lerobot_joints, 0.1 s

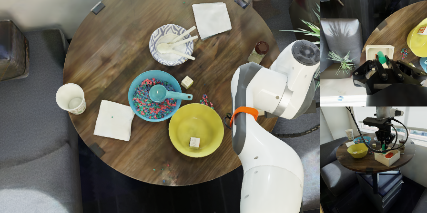R joints -15 21 -12 -98 5 119 -28, 592 -270 120, -1 0 -100, 0 100 0, 29. Camera 299 90 1255, 25 -3 -97, -11 -99 0
{"j1.pos": -14.5, "j2.pos": 20.7, "j3.pos": -11.5, "j4.pos": -98.2, "j5.pos": 4.7, "j6.pos": 118.7, "j7.pos": -27.8, "grip.pos": 33}

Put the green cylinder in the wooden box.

{"j1.pos": -14.6, "j2.pos": 21.5, "j3.pos": -11.4, "j4.pos": -100.0, "j5.pos": 5.0, "j6.pos": 121.5, "j7.pos": -27.9, "grip.pos": 0}
